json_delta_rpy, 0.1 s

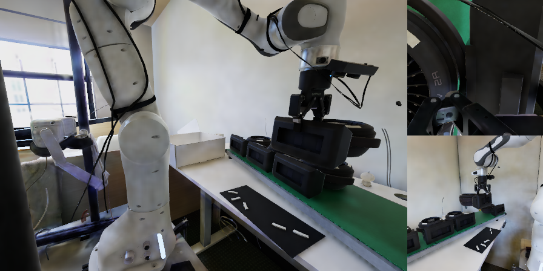R 430 -170 307, 3 3 -100, -99 10 -2, 78. Camera -75 -438 381, 48 85 -20, 87 -49 1

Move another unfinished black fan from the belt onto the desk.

{"arm": {"position": {"x": -5.3, "y": 28.2, "z": 0.3}, "rotation": {"roll": -0.2, "pitch": -0.1, "yaw": 3.1}, "grip": 0.73}}
